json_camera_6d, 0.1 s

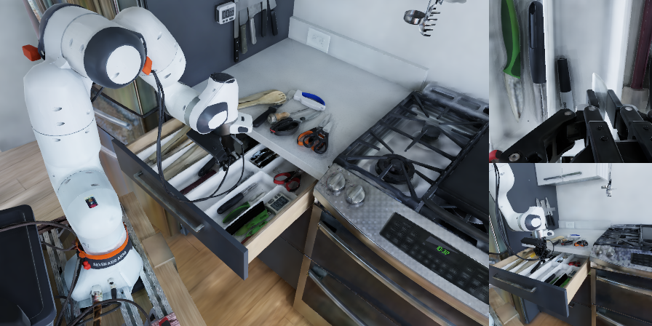R -69 10 1278, -3 71 70, -71 -51 49, 15. Camera 873, 0 -71 -71
{"arm": {"position": [-0.069, 0.010, 1.278], "rotation": [-0.706, 0.484, -0.516, -0.707, -0.510, 0.489], "gripper": 0.015}}

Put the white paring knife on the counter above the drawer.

{"arm": {"position": [-0.088, -0.079, 1.245], "rotation": [-0.700, 0.504, -0.506, -0.714, -0.500, 0.490], "gripper": 0.000}}
